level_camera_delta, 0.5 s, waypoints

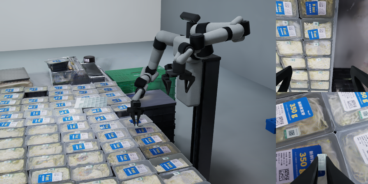R -10 782 1613, 4 76 -64, -100 -2 -8, 12. L 176 481 1327, -3 100 -1, 94 3 34, 89. Camera 878, 0 34 94, 100 0 0

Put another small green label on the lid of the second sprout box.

R506511485500500500498 L500500500
